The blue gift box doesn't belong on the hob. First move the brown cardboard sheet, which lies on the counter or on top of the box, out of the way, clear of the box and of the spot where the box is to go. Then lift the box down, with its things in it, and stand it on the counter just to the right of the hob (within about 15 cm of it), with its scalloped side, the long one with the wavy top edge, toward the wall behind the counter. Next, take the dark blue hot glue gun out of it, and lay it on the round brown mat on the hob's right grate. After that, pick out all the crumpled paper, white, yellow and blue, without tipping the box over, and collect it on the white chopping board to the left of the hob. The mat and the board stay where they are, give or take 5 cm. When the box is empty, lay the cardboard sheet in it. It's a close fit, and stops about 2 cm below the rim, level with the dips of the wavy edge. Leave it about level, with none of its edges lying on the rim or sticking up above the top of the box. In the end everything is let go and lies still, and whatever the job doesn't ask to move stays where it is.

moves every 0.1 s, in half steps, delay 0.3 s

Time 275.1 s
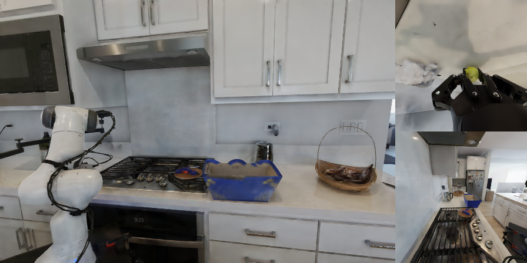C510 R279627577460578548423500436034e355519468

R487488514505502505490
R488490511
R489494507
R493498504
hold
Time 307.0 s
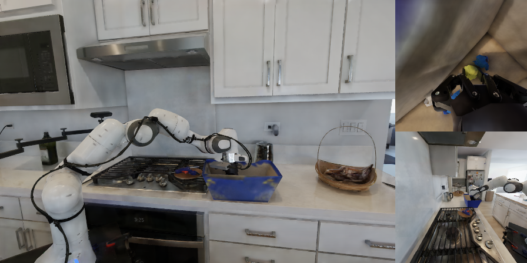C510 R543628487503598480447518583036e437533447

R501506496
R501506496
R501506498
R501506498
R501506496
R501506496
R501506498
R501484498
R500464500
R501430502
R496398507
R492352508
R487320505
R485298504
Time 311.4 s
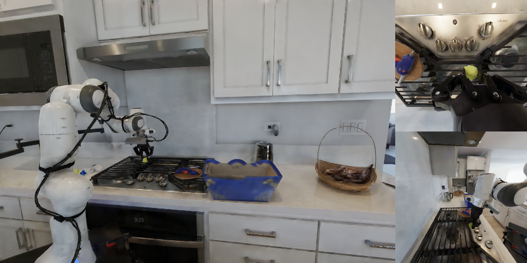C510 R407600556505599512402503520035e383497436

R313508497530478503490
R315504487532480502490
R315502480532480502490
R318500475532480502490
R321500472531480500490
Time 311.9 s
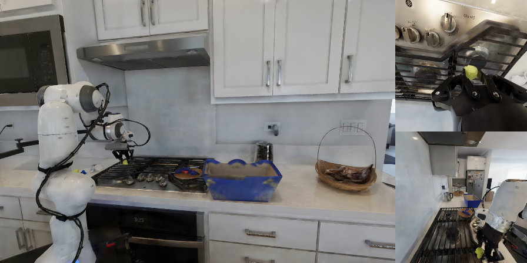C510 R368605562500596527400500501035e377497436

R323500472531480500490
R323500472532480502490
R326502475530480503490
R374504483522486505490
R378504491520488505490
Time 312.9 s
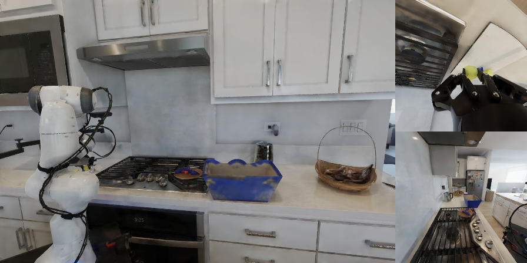C510 R311609554489583554402500479035e370498439

R361530555522490505490
R389542581513496503490
R423554601509500502490
R444562610
R463562595
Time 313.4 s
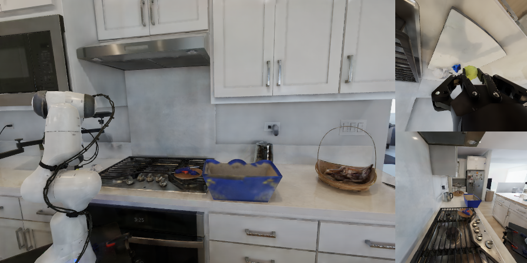C510 R285614554480574564405502469035e364504450

R470560576
R476548552
R480536534
R488532518
R494532510
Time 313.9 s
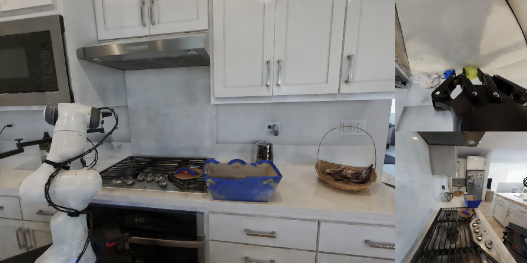C510 R278627567480574565405502468035e360516466

R497532505e501520520
R499532504
R499532502
R499532502
R499532502
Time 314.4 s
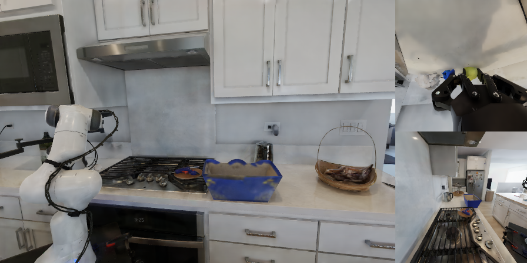C510 R276627570479571567405502468034e360518468

R501532502
R501532502495502497518
R501532502495502497518
R501532502495502497518
R498530499495500497511
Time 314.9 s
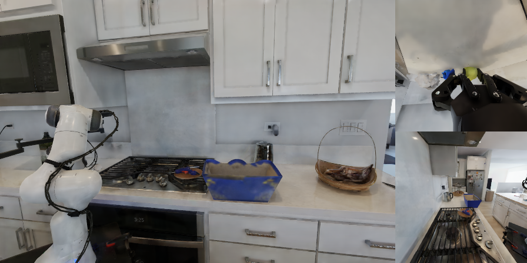C510 R276627570479571567405502468034e360518469

R495528495
R496528493
R497528490
R497528490
R497528490
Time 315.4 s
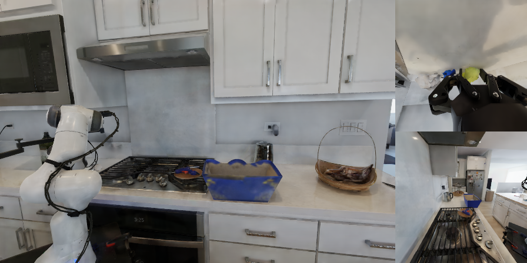C510 R276627572479571567405501469052e360518469

R497528490
R497528490
R497528490
R501512479
R505494465
R515464440
R528432418
R559416416495502495500
R586400426494504493500
R630404451488510493500
R661416468483512492500
R687430480480514493500
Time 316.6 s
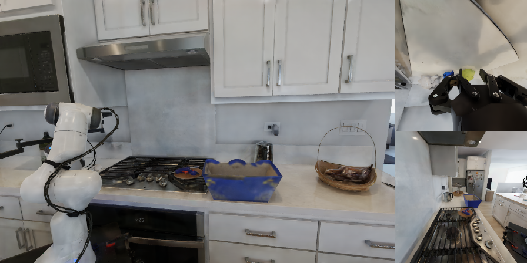C510 R278625564479574564405499470052e362514465

R698440483478514493500
R700444483477516492500
R700446481477514492500
R695446480477514492500
R697450479476514488500
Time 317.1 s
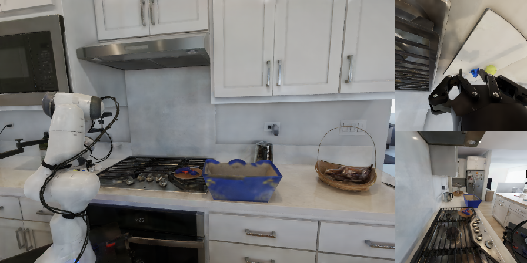C510 R307616563487583554402497480052e371504452

R699450479476514486500
R695450480476514486500
R690450477474514488500
R687448480473516491500
R683444481473516493500
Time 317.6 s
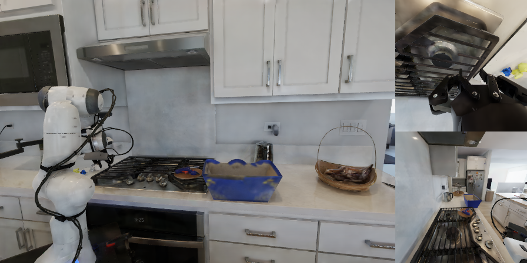C510 R343611563494592539400497493052e377498440

R681440481474516494500
R678440478476516496500
R675438475481518497500
R672438471487520499500
R669438468492522502500
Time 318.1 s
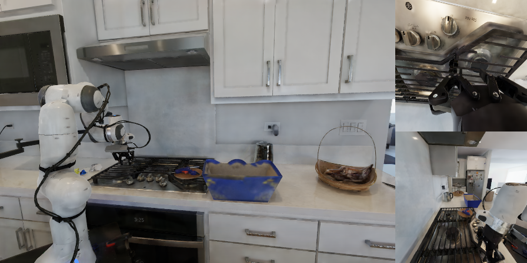C510 R380607560503598522400502506052e380497436

R668438462497524503500
R667436458499524502500
R663434453501524502500
R662432447501524502500
R659430444501524502500
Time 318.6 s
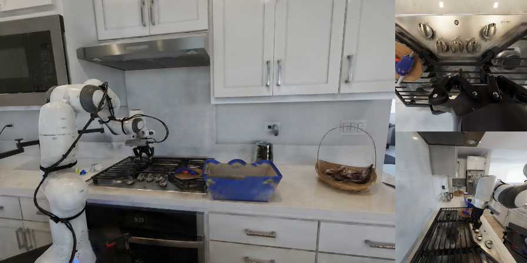C510 R415601554507599512403504522052e385497435

R658428442501524502500
R657428442501524504500
R657430444501524504500
R657436444501524504500
R659440444501524504500
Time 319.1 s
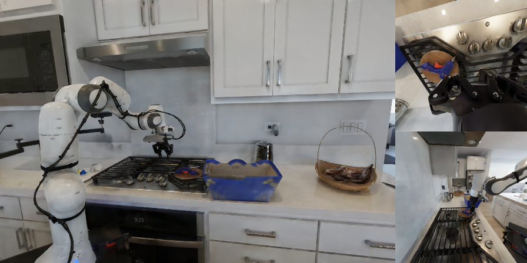C510 R448594543510599509409505540052e390497433

R657444436497522505500
R657446430495520505500
R655450420488518509500
R653454412484514510500
R651458405480512511500
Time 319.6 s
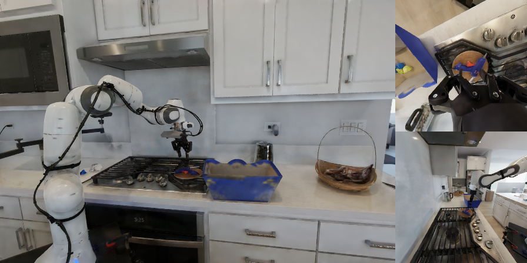C510 R479587529510599506418505556052e398499434

R652460400480512511500
R649462397480512511500
R649462397480512511500
R637466408482510511500
R626470420482508511500
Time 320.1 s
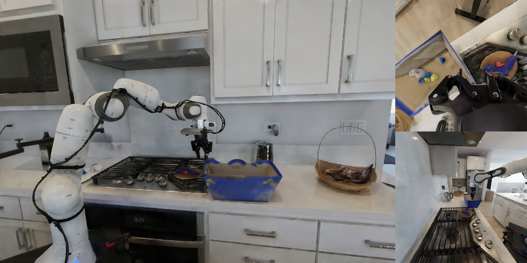C510 R507585508502600492425507566052e412506437

R601492445487504507500
R580512465493502504500
R552522486
R530518496
R515494502
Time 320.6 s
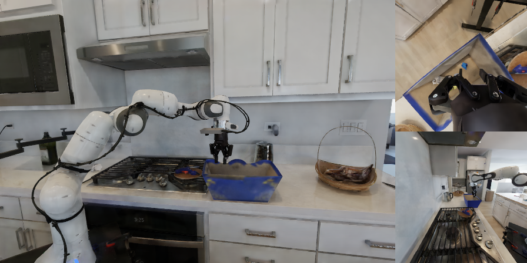C510 R530588488493598479431510572052e430521441

R510474506503494497500
R510460506505494495500
R510458506505494495500
R509460504505494495500
R507460504505494495500
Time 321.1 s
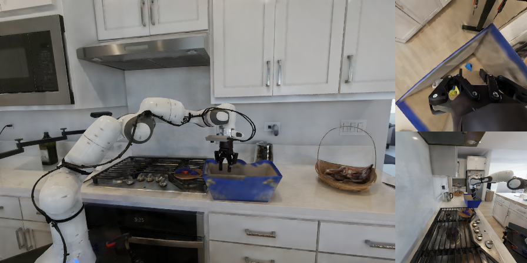C510 R532595487491597478432510572052e435527443

R505466503503496495500
R501474502
R498484499
R496496499
R496502499
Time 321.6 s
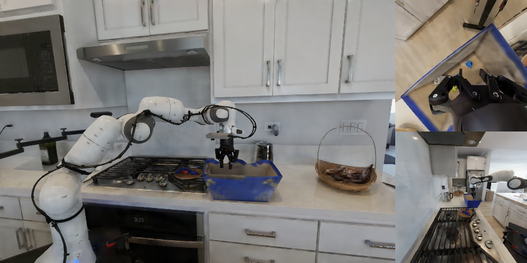C510 R534591488493598479431511571052e435527443

R494506500
R495506497
R495506497
R495504497
hold
hold
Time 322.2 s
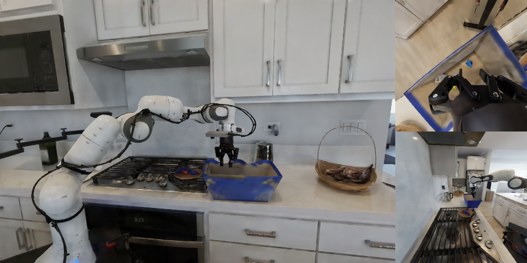C510 R534590488494598479430511571052e434526443

hold
hold
hold
hold
hold
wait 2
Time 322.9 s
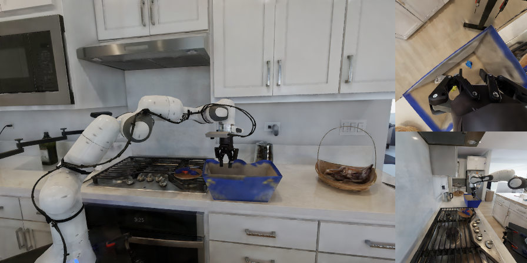C510 R534590488494598479430511571052e434526443

hold
R502518501
R503536503501500502500
R505572505
R508602506503498503500
R510620508
R510624508501498504500
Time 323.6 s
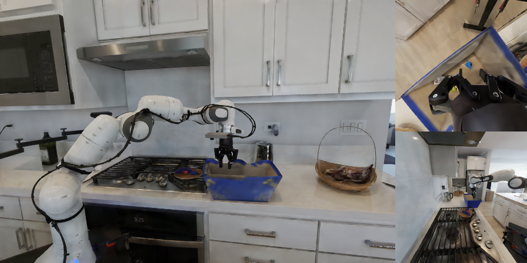C510 R533592488493597479430510570052e434526443

R510610506
R510594506
R509576504
R508566500
R507560496
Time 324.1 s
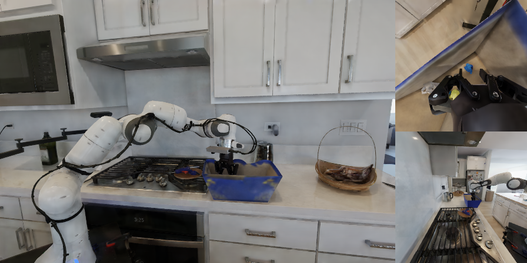C510 R533612488490597479428508569052e436528442

R507558494
R507554494
R507552496
R508536498
R511524501
